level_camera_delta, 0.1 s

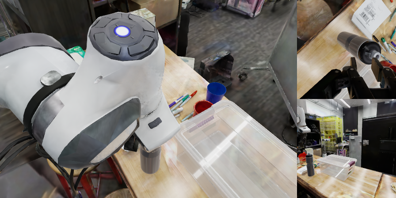R -24 438 309, -1 95 32, 18 -32 93, 32. Camera 772, 0 73 68, 100 0 0

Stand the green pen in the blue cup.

R499503545504518506501
